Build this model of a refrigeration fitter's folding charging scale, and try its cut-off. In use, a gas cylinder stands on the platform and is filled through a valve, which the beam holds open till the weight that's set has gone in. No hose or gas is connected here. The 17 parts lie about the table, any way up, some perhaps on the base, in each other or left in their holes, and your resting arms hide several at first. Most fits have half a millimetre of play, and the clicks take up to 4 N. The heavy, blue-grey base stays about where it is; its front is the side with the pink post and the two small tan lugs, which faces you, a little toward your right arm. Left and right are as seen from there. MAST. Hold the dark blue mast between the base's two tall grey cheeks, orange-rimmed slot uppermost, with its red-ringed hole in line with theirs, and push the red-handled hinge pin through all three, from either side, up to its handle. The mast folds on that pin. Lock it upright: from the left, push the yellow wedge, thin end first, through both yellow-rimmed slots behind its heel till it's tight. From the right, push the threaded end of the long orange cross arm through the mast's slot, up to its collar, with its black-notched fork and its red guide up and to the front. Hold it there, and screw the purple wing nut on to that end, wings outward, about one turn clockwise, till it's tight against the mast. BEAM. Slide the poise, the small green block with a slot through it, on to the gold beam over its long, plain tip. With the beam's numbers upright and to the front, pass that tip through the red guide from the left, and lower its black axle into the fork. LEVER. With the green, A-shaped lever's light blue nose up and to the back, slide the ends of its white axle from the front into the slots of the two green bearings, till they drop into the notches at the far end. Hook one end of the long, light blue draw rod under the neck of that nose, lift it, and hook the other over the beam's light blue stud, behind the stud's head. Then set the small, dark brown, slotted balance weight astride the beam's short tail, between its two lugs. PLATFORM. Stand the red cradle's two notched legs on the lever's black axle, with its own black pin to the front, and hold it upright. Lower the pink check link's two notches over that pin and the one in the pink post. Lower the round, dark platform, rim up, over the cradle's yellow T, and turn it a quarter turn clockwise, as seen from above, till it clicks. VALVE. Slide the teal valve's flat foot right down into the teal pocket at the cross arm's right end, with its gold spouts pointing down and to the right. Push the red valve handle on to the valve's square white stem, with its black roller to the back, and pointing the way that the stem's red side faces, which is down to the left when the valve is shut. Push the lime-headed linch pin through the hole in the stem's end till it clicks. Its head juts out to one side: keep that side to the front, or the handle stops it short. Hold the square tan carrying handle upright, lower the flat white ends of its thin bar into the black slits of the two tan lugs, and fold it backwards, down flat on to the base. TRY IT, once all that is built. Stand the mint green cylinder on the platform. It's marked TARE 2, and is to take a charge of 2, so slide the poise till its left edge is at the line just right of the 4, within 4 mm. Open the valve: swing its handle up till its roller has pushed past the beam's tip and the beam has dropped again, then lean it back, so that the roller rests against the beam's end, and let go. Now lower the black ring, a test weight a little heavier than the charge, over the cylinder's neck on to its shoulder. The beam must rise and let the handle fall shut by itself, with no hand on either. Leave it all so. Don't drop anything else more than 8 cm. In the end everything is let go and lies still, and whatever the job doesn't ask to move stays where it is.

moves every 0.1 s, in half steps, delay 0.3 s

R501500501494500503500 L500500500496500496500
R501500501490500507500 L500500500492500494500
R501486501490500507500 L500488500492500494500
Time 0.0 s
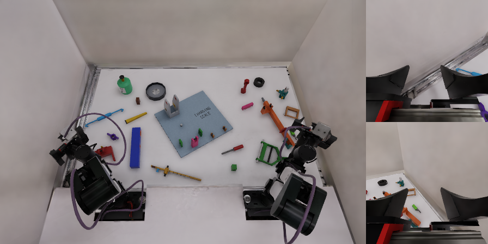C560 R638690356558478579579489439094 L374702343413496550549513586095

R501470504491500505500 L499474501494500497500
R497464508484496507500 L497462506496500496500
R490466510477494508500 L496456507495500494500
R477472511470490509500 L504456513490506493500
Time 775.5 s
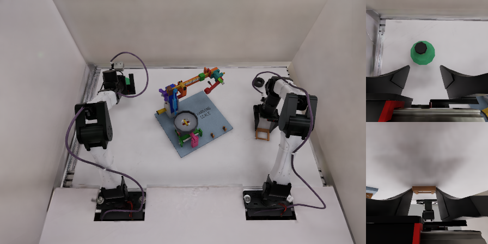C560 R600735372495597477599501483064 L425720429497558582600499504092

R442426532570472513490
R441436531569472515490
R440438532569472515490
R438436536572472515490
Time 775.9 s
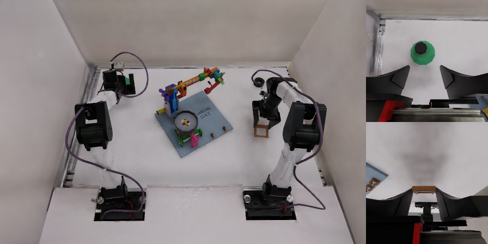C560 R595724371493600500599507493064 L425720429497558582600499504092

R437436538573472513490
R434436538573472513490
R434436540575474515490
R432436542575474515490
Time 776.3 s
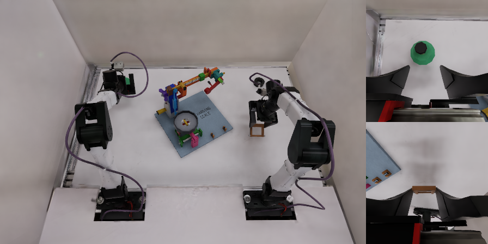C560 R587719370487596523599512504064 L425720429497558582600499504092

R431434540575474515490
R428430540577474515490
R428428540577474515490
R428424537577476515490
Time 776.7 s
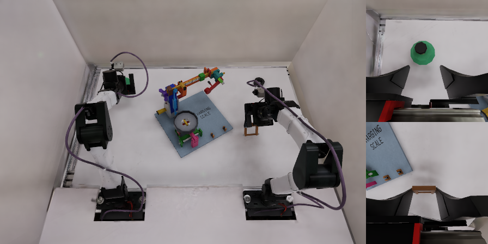C560 R579715369479585548597514518064 L425720429497558582600499504092

R430420539580478515490
R430418539582480514490
R428416537583482515490
R425410537584484517490
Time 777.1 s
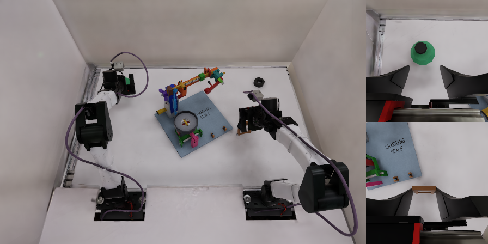C560 R570712369470570565594511532064 L425720429497558582600499504092

R424420533580486518490
R424428527576486516490
R427440522562490516490
R433446519550492516490
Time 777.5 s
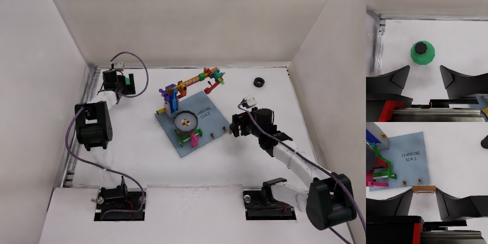C560 R561711369461553576590506542064 L425720429497558582600499504092

R451444521541496514490
R463454519532498514490
R470458518526500514490
R468466513522498512490
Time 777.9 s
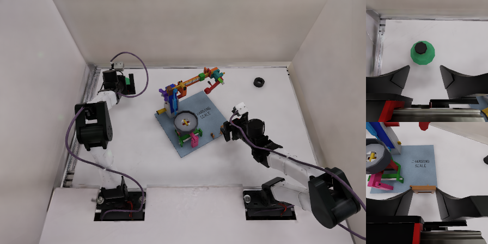C560 R550713368454538580586499550064 L425720429497558582600499504092

R473468512519498512490
R480468511519498512490
R483466511518498510490
R483470508518498510490
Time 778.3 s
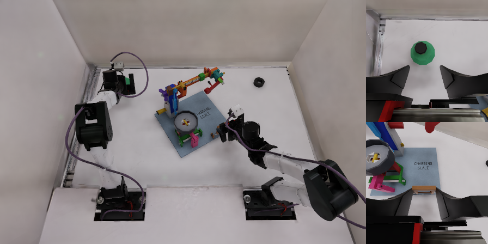C560 R547715368453536581586499551064 L425720429497558582600499504092

R481474507515496510490
R481478507514496509490
R483482505511494509490
R483482502510494507490
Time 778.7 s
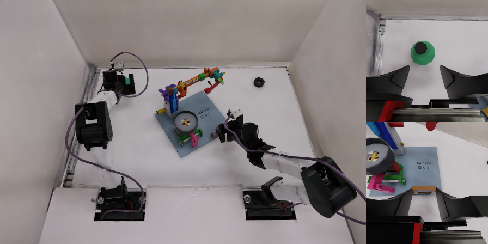C560 R547715368454535582587498550064 L425720429497558582600499504092

R484482501510494507490
R486482502510496507490
R484482501510496507490
R484482501510494507490
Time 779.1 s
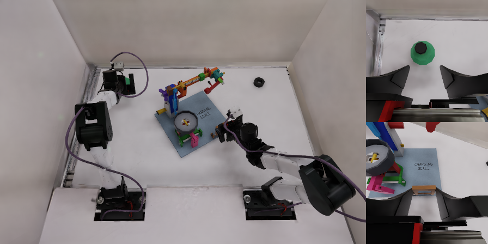C560 R547715369454534582587498550064 L425720429497558582600499504092

R486482500510494507490
R486482500510494507490
R486482500510494507490
R496480501504498504490
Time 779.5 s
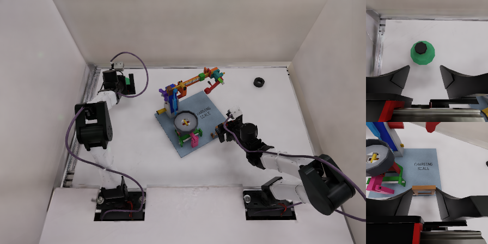C560 R547715369454533582587498549064 L425720429497558582600499504092

R503478503500502500490
R496468501507498504490
R487454501514494512490
R481444507522492518490
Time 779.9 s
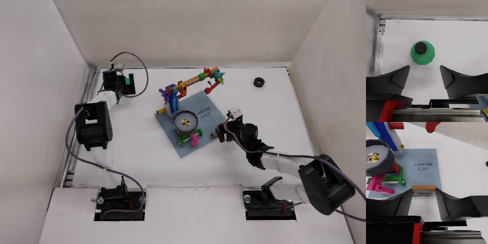C560 R547716369454533582587498549064 L425720429497558582600499504092

R481444507525492518490
R487448510525496518490
R491446514526500516490
R490446515525500515490
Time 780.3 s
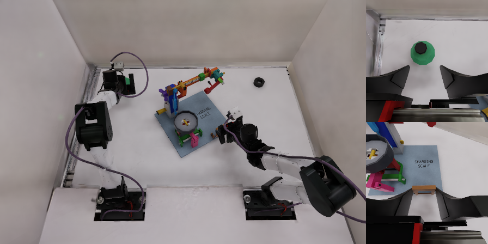C560 R547717367453535581586499550064 L425720429497558582600499504092

R487450515525500515490
R487456512521498513490
R488462511521498513490
R488462511519498512490
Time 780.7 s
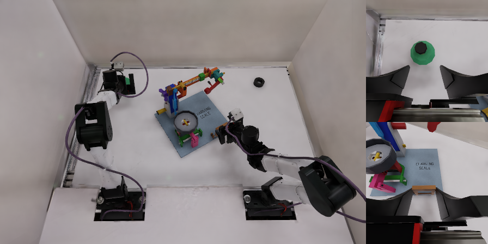C560 R547716367452531582586499551064 L425720429497558582600499504092

R487462510519498512490
R487464510518498510490
R487466510518498510490
R488468508517498512490
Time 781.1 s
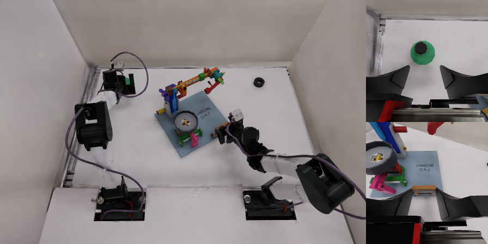C560 R546716368451527583586500551064 L425720429497558582600499504092

R487470507515496510490
R489474505514496509490
R489480505510496507490
R490480504510498507490
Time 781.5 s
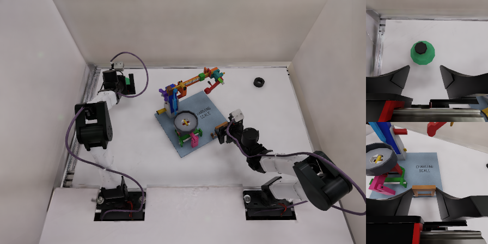C560 R546716368451525584587499550064 L425720429497558582600499504092

R490480504510498507490
R491480503508498506490
R491480503508496506490
R493480501508496506490
